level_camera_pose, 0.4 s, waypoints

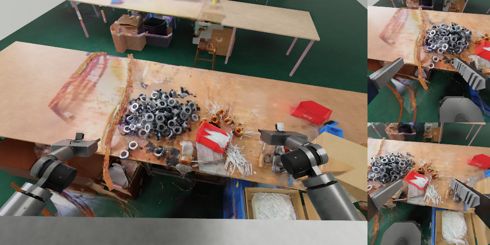R 422 657 459, 0 67 75, 100 2 -2, 78. L -419 728 436, 1 66 75, 100 0 -2, 78. Base. Camera 1222, 3 80 60, 100 -4 0
R605664365500567575600502498078 L395682359501566575600500498078 B500500500

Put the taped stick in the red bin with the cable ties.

R605664365500567575600502498077 B518493507
